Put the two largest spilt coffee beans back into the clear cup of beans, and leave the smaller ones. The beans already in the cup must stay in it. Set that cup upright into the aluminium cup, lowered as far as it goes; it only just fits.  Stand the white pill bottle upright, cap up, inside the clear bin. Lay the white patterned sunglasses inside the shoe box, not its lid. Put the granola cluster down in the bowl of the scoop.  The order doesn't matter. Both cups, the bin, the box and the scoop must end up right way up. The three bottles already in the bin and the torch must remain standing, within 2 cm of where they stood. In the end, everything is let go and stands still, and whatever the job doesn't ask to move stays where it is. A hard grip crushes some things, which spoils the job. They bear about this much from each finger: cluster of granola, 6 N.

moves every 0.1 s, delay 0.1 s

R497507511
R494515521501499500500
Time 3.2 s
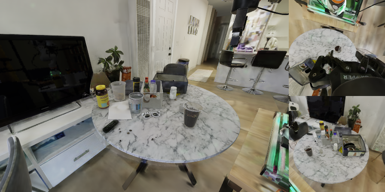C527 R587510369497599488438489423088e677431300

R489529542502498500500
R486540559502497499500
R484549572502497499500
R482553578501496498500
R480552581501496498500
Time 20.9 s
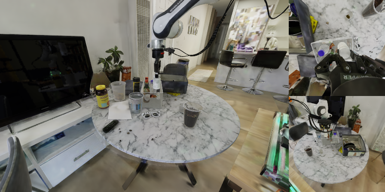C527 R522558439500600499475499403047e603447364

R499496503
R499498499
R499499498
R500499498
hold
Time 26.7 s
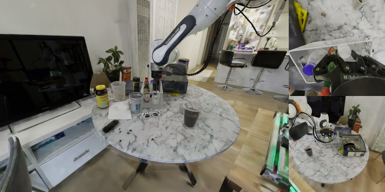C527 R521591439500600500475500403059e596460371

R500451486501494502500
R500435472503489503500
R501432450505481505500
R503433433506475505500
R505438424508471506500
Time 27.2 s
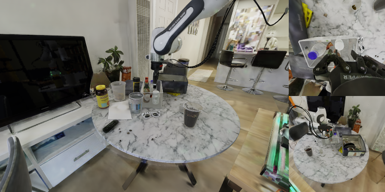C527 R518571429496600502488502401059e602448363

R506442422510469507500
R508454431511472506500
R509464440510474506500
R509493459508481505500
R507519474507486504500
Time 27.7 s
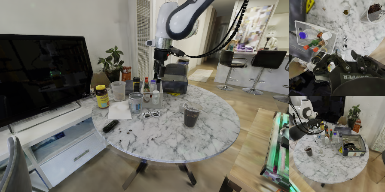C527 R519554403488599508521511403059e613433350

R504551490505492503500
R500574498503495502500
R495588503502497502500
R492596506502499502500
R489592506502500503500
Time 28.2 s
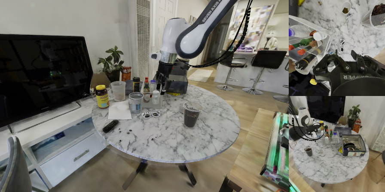C527 R523577399488599510528513405059e608437352

R487585506502500503500
R484566507502500503500
R482550509502500503500
R481529510502500503500
R482515510502500503500
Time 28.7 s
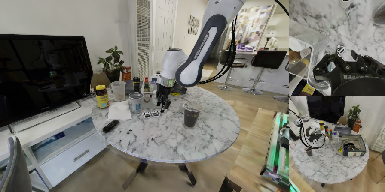C527 R524602398488599510528513405059e596450359

R483506509502500503500
R485503508502500503500
R487503507502500503500
R488503506502500503500
R490504505502500502500
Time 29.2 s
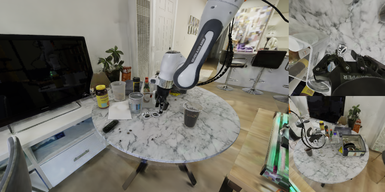C527 R522602400487599511528514405059e594452360

R493504503
R496503502
R498501501
hold
hold
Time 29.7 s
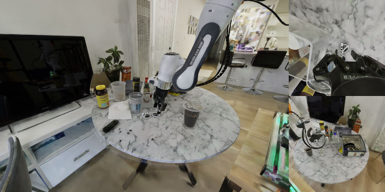C527 R520603401485598512527515405059e593454360

hold
R501499499
R501499499
R501499499
R501499499
R501499499
R501499499
R499500497
R497502496500501500500
R497509496
R498516498
R499519500
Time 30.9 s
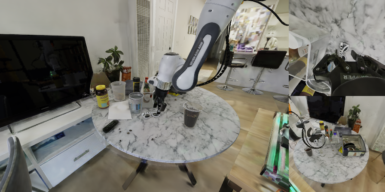C527 R519604399486598512527516405059e592454359

R499519501
R497517503
R496515503
R496511503
R496508502
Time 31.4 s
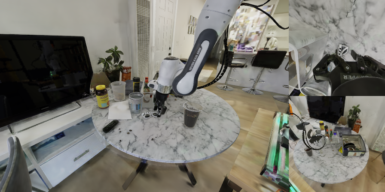C527 R520609399486598512527515405059e590457360

R496506502
R496504502
R497504502
R497504502
R498504502500500501460
R498503501500500501460
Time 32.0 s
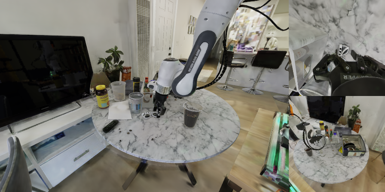C527 R519610399485598512527516405056e589458360

R499502501500500500460
R500500501500500500460
R500500500499500500462
R501500500499500500462
R501500500499500500462
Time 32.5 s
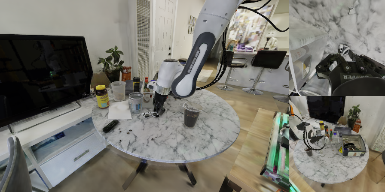C527 R519610400485598512527516405039e589459361

hold
hold
hold
hold
hold
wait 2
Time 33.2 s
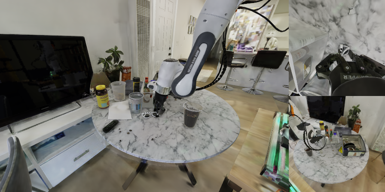C527 R519610400485598512526515405039e589459361

hold
hold
R498487496
R496473493
R495453491
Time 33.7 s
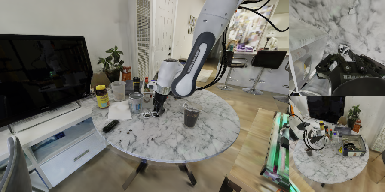C527 R518610399484598511527515405039e591457361

R495434491
R500415493
R506404493
R514399496500503499490
R520398499499503499490
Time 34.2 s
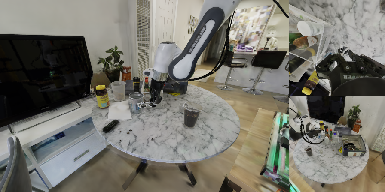C527 R512584400484598512527516405039e600445356

R531414515499506500490
R539430530499508501490
R549458548499512502490
R553481560499514503490
R554497566498515503490
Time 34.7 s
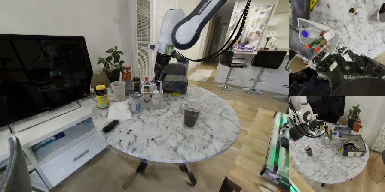C527 R523559415484598515517518403039e614433352

R551503569498516504490
R547504571499516505490
R541504573500516506490
R537505577501515506490
R534506579501515506490
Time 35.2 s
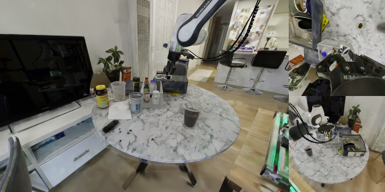C527 R544560443485597516497516401039e618435359

R533506581501516506490
R533506583501516507490
R533506584501516507490
R534506584500515507490
R534506584500515506490
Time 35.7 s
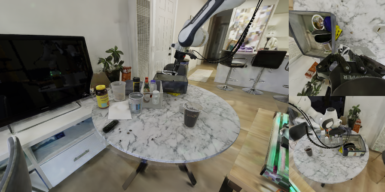C527 R560562473482596521476516404039e620442372

R534506584499515506490
R533506584499515506490
R532506585499515506490
R532506586499515507490
R532507588500515507490
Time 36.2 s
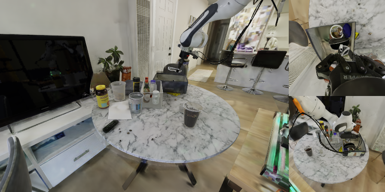C527 R576564503481595524457514411039e623454386

R529508584500514507490
R526510580500514507490
R516514564500512506490
R507517551500509505490
R496513533500506504490
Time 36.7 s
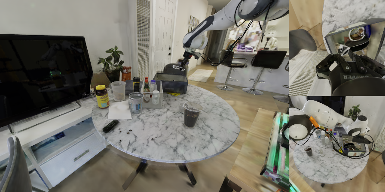C527 R591568527480594526444511418039e628472398

R490507521501504503490
R487500513501503502490
R488496508
R489494505
R489495503
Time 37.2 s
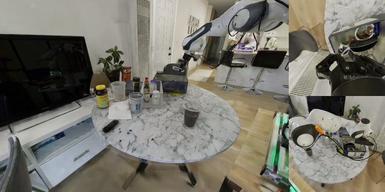C527 R590570532479594527442510419039e628481401

R491497502
R495499501
hold
hold
R503501500
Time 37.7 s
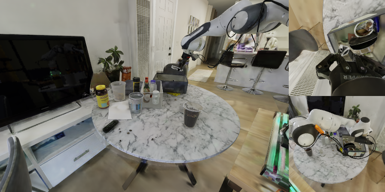C527 R588570532479594527441510420039e627482401

R502500500
hold
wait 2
R503506502503494494490
R506511504506488487490
R512523508511478475490
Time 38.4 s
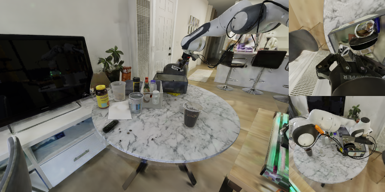C527 R589570532481594528444512418039e625483401

R514532513514471467490
R512542513513474470490
R508549512511479476490
R506553511508486486490
R506553511506491492490
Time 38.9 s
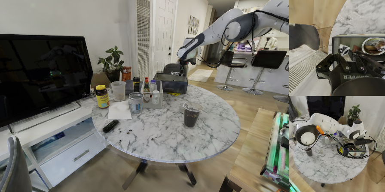C527 R592586533502594535474535410039e621491401

R506548512505494496490
R505542512505495497490
R503532512505496498490
R503525512504497499490
R503513512504497499490
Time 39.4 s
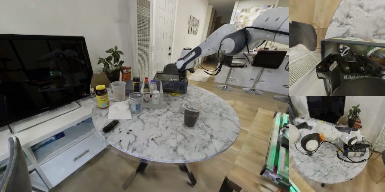C527 R592602533504593536478536409039e620504402

R504505512504498499490
R505500510503498499490
R506498509503498499490
R507498507
R507499506
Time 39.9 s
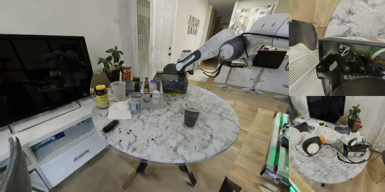C527 R592604535504592538479538410039e621509402

R506500504501499500514
R503501503501499500512
R499501502501499501512
R497501501501499501506
R497501500
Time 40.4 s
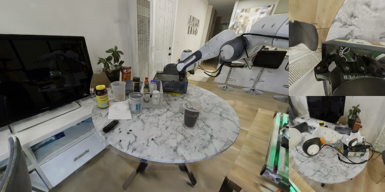C527 R593603536504592539480539410051e622510402

hold
hold
hold
hold
hold
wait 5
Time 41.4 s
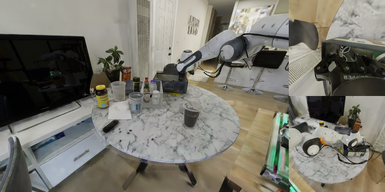C527 R593604537504592540480540410051e622510402

hold
hold
R500498499
R499498499
R499498499
R500498499
R500498499
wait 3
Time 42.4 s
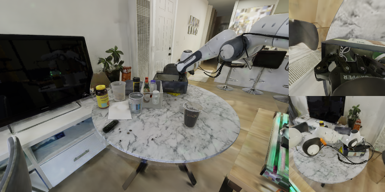C527 R593603536503592540480540410051e622509402

hold
hold
hold
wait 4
R500486500
R500472500
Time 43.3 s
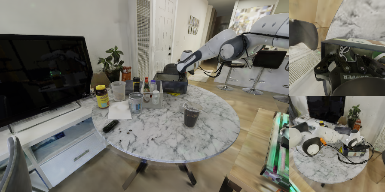C527 R593602536503592540480540410051e622506402

R500457500500501500500
R501448499499502500500
R500457490498505502500
R499470481496508503500
R492480458494515506500
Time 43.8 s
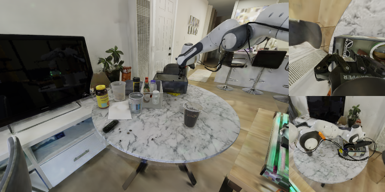C527 R592587537503591541478541411051e620494401

R484483440493522508500
R477480422492528511500
R475475411492532512500
R476472404492534512500
R479471401492535512500
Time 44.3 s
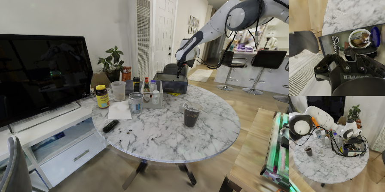C527 R580580511503595531445527421051e612470390

R480474401492537511481
R481477402492538511481
R480486403492541511483
R478494405491544511493
R479512411490548510500
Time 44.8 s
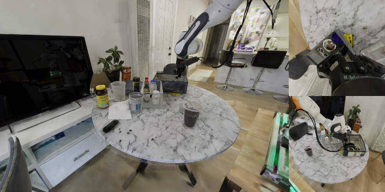C527 R571575479502598520415512449031e607453375

R480527418489552509500
R485550437489552507500
R489566454489551506500
R494570477491544503500
R496572495494537502500
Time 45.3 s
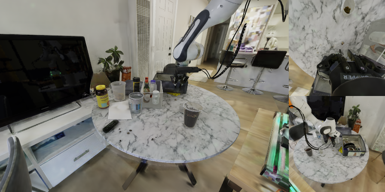C527 R565591451501600503400501506031e602451368

R495559508497525501500
R491548515499516501500
R489530519501509502500
R488517520501506502500
R489508519501505502500
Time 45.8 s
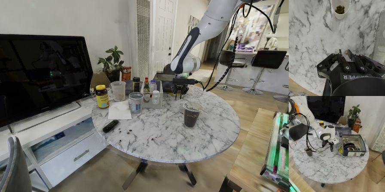C527 R567607448503600499403503525031e596460372

R489504517501504502500
R490504515501504502500
R491505514501504502500
R492505512500503502500
R494505510
